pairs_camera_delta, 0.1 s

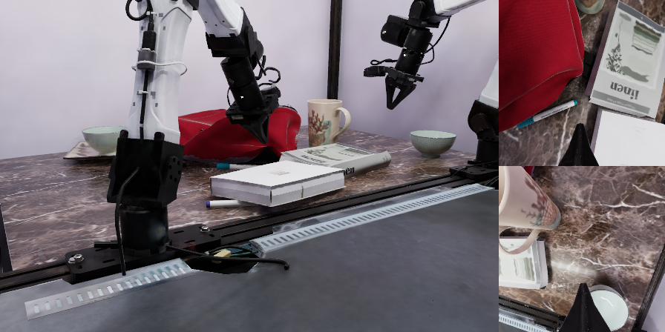R 374 -163 1169, -28 89 36, 74 -5 68, 0. L 32 -63 985, 33 78 53, 85 0 -53, 0. Camera 269, -1 -97 -25

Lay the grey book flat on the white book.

R: position x=+3 y=+10 z=-15 rotation rx=-1.5 ry=-7.5 rz=-10.0 | L: position x=+17 y=+2 z=-3 rotation rx=-1.5 ry=+5.6 rz=+1.0
